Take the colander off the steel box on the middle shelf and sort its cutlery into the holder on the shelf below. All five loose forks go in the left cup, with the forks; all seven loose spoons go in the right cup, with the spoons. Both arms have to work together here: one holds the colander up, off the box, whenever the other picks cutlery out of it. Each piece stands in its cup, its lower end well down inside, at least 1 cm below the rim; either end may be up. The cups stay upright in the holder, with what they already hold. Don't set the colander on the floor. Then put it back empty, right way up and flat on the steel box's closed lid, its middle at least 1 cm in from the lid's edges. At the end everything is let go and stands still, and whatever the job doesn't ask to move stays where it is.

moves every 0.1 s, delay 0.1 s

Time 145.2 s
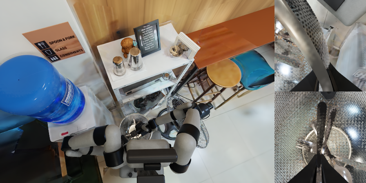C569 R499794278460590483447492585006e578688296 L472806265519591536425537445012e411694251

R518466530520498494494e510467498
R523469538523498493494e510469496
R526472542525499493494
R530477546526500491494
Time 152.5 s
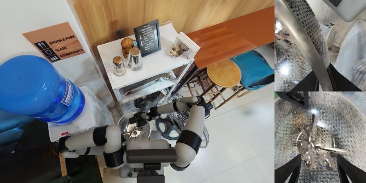C569 R495778289452584477463504593055e576671298 L468801267519591537426538445012e409688250

R499520473505504497500
R499510485503501499500
R499503493e503508498
R500500498e504504498
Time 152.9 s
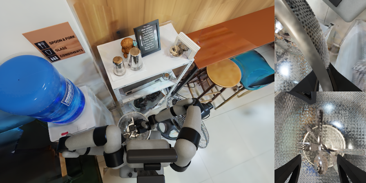C569 R495785281454587484468500595055e574679299 L468801267519591536426538445012e409688250

R501501497
hold
hold
hold
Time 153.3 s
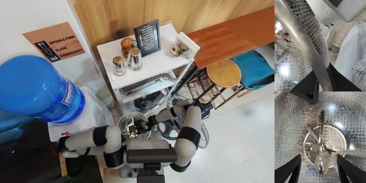C569 R495785280454587484468500595055e575680299 L468801267519591536426538445012e409688250

hold
hold
R494511499500500500465
R488522498500500500465
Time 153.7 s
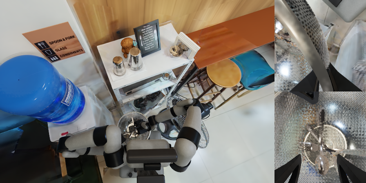C569 R495786280454587484468501595048e574681299 L468801267519591536426538445012e409688250

R485531500500500500479
R483532499
R488528500e493531495
R492521498e498525494
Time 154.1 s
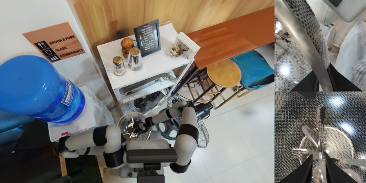C569 R491798279455588484468501595019e570691299 L468801267519591536426538445012e409688250

R497512499
R501506501
hold
hold
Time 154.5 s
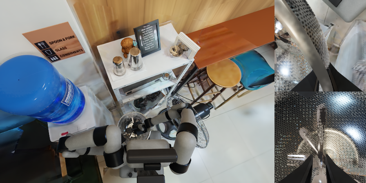C569 R490802279454587484468501595019e570697297 L468801267519591536426538445012e409688250

hold
R499500502
hold
hold
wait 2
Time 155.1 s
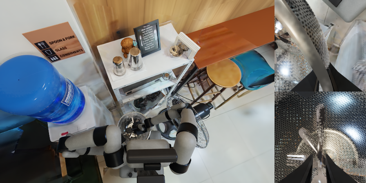C569 R490802279454587484468501595019e570697297 L468801267519591536426538445012e409688250

hold
R500503500
R500506500
R500508498
R498507496
R498506497
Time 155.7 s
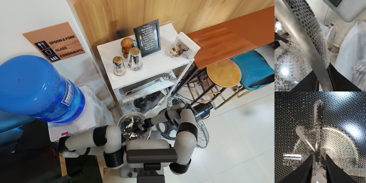C569 R490804280455588485468500595019e569698297 L468801267519591536426538445012e409688250

R499506497
R500505497
R502505498
R503504498500500499480 L502499501
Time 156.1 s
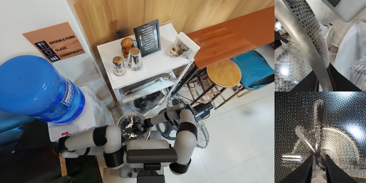C569 R489805279453587484468500595019e569700297 L467801267518592536426537444012e409687250

R503503499500500499480e504505497 L502499502
R503503498499500499493e504504497 L501499503
R503502497499500499494 L502499503
R503502496499500499494 L503499502
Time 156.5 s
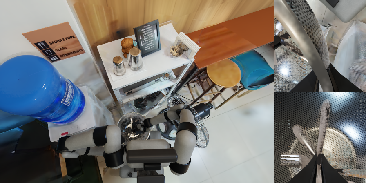C569 R488806280453587484467500594006e569701296 L467801266518592535426536444012e409687250

R502501498500500500494 L503499502
R501496499 L503499502
R501492499 L503499502
R500486500 L502499501
R499482500
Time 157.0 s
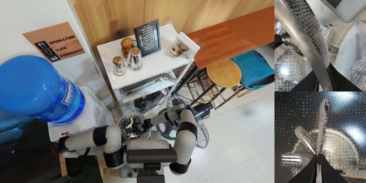C569 R489805278454587484467501595006e570700296 L468801267519591536426537444012e409688250

R499488502 L497501499
R500496503 L496502498
R502499503 L495502498
R501499503 L495502498
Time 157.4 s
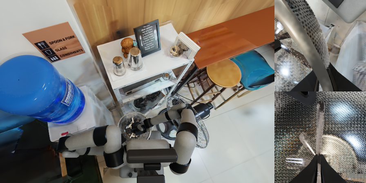C569 R488801278453587483467501594004e571698297 L469800267520591536426538445012e409688250

R501499503 L495502498
R501499503 L496502499
R501499503 L498502499
R501499502 L498501499
L498501499
hold
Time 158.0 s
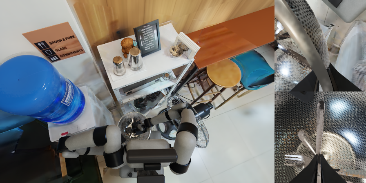C569 R489801279453587484467500594004e571697297 L468801267520591536426538445012e409688250

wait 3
R505501501500500497496
R510503503501500495496
R511506504502500494496
R510508502502500494496
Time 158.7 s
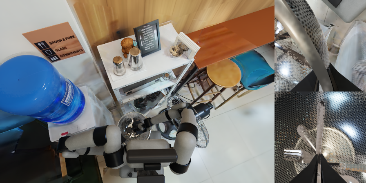C569 R491802280457589485468500595004e571697297 L468801267519591536426538445012e409688250

R506507500501500497520
R501503499500499499520
R501503499500499500516
R500502497
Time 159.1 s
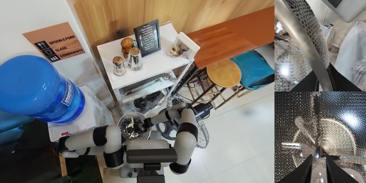C569 R494803281461591487468500595021e571697297 L468801267519591536426538444012e409688250

R500502498
R500502498
R499501499
R499497499
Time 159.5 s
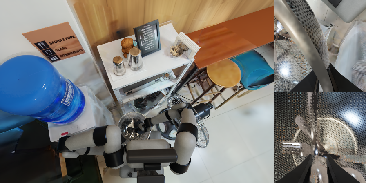C569 R494803281461591487468500595023e571697297 L468801267519591536426538444012e409688250

R499493499
R500489499
R500487500
R502492501
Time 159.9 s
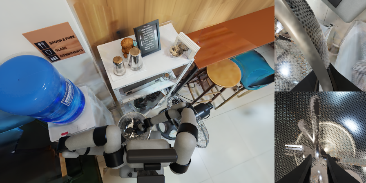C569 R492800280460590486467500594023e571695298 L468801267519591536426538444012e409688250

R504498502e506500498
R503500502e505502497
R502500501
hold
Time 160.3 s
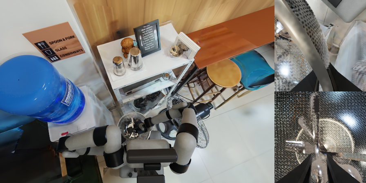C569 R494800281461591487467500594023e572694298 L468801267519591536426538444012e409688250

hold
hold
hold
hold
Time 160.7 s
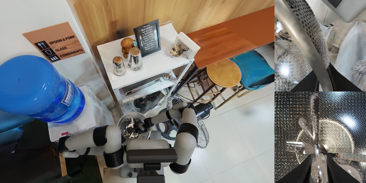C569 R494799280461591487467500594023e572695297 L468801267519591536426538444012e409688250

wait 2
R494503497499498502500
R488506493498496504500
R484509492498496506500
R482508492498495506500
R489505494499497504500
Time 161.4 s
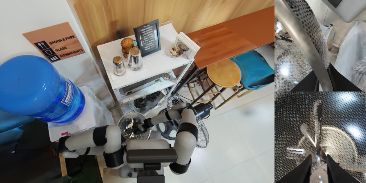C569 R490802278457589482463501593023e571697297 L468801267519591536426538444012e409688250

R495501498
hold
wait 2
R497503500
R495506501
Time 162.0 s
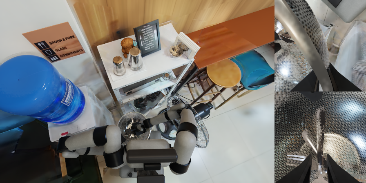C569 R488803277455587481462501592023e570699297 L468801267519591536426538444012e409688250

R496508500
R498508499
R499507499
R499506500
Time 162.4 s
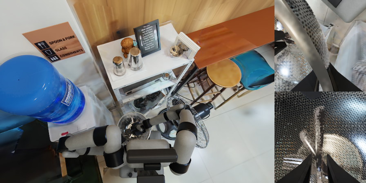C569 R488805277455587481462500592023e569701296 L468801267519591536426538444012e409688250

R499504500
R499503500
R499502500500499500477
R499501500500499500477
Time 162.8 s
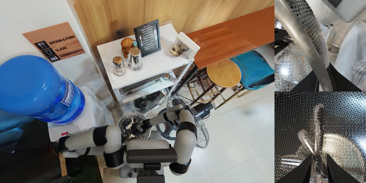C569 R487807277455587481462500592017e568702296 L468801267519591536426537444012e409688250

R500501500500500499489
R501501501500500499492
R501501500500500499492
R501501500500500500492
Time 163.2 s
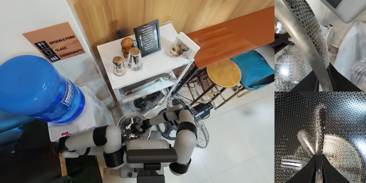C569 R487807277455587481461500592008e568702296 L468801266519592535426537444012e409688250

R501496500
R501491501
R500486500
R500483501
R503490503
R503496503
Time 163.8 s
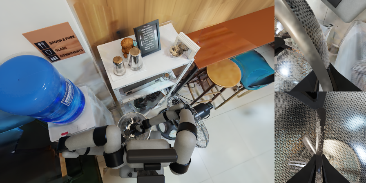C569 R486802276455587480460500592008e568700297 L468801267519591536426537444012e409688250

R502498502
R502498502
R502498502
R502498501
hold
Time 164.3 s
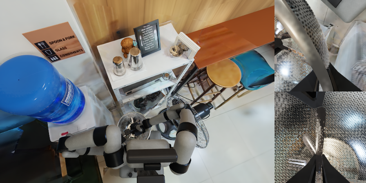C569 R486802276455587480460501592008e569699297 L468801267519591536426537444012e409688250

hold
hold
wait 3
R501489502501500499492
R502477504502499499492
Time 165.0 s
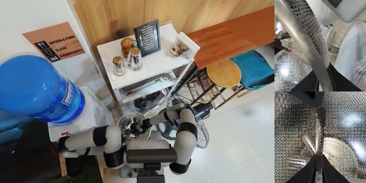C569 R487801276455587480461500592008e569697297 L468801267519591536426537444012e409688250

R506468511506498499492
R513466519510498498492
R520465529515496496492 L501500499
R525465534519495494492 L501501499
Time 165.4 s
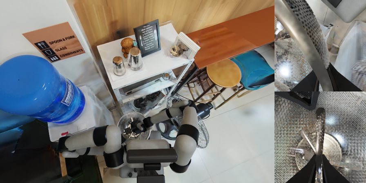C569 R489788281457589488458492591008e572687299 L468801267519591536426537444012e409688250

R532469541523495492492 L502503498
R535472546525495491492e511464494 L503505498
R539479550526497489492e512474492 L504506498
R540484548525499489492 L503507499
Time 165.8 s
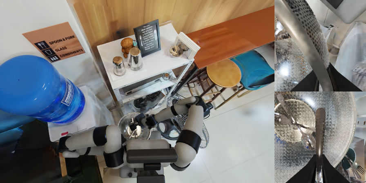C569 R501776298467593516451468581008e575671299 L469802266520591536426538444012e409689251

R541492548524500488492 L503508499
R541496549524500487492 L503508499
R543503552524502485492e507515498 L503507498
R542506550523503485492e509525499 L503506499
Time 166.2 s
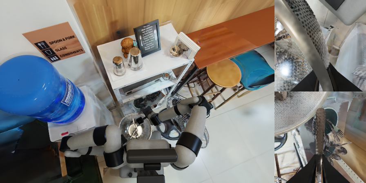C569 R519772320483585549444450566008e577667297 L471804266520591536426538444012e410692251

R540516544518506487492 L502505499
R541519546518507486492 L501504500
R533521549517506485492 L499503501
R523524547515505486492e486544504 L498503501
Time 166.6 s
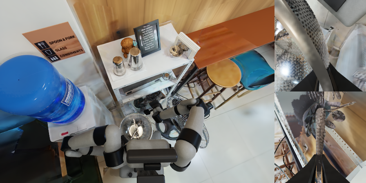C569 R538777342506568573438445556008e576677298 L472805265520591535426538444012e411694251

R513527550510501484492e476539505 L498502501
R511534547503500482492 L498502501
R499528539495491482492 L499501501
R488522529489485483492 L499501500
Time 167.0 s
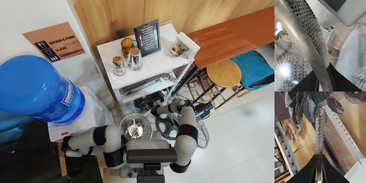C569 R546787363522555581426455550008e567690300 L472805265520591536426538444012e411694251

R488515522487482484492 L499501500
R490505525490481485492e491491503
R490507520491481486492e497497501
R492513514491483487492
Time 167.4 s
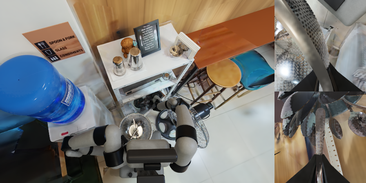C569 R542794371515564576408482534008e559689302 L472806265519591536426537444012e411694251

R490515513495484489492
R482517511498484491492
R477522507500486495492e493527495
R475525503502487497492e495532492
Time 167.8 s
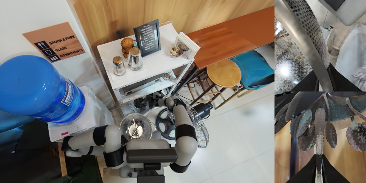C569 R539798378508565576401497513008e555692301 L472806265519591536426537444012e411694251

R485523500503492498492
R490519499503494499492
R490512498501496500540
R489505498500498500540
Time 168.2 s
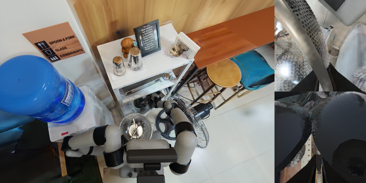C569 R535805379502561579400499503012e554702298 L472806265519591536426537444012e411694251

R492502499500499500540
R496502499500499500519e505502499
R497502499499499500506e505502499
R501505496
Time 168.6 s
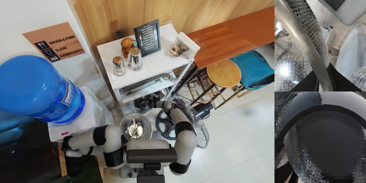C569 R530804380498560580400497500055e553703298 L472806265519591536426537444012e411694251

R504504497
hold
hold
hold
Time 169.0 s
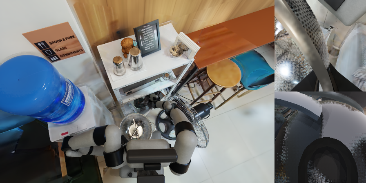C569 R531805379499561579400498501055e553703298 L472806265519591536426537444012e411694251

hold
hold
R499497493497499500500
R499494487493497500500
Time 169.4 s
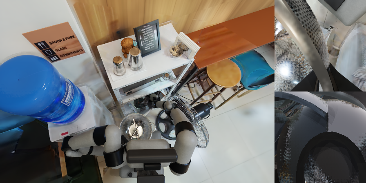C569 R531806378499562578400498500055e554702298 L472806265519591536426537444012e411694251

R499487481490496499500
R504479480489497497500
R498479468486498497500e528460504
R492479461484498497500e527462501
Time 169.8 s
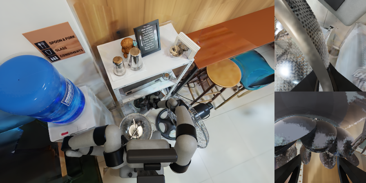C569 R529803366497575566400499495055e560691301 L472806265519591536426537444012e411694251

R488478455483499498500
R484478452482500497500
R479479450482500497500
R475480450482500497500e506479499
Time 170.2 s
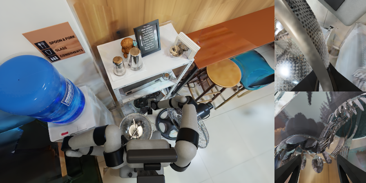C569 R523797344499590543400502493055e567678302 L472806265519591536426537444012e411694251

R474480450480499497500e505484499
R473480451478499498500
R472481451477498498500
R468482451476496499500
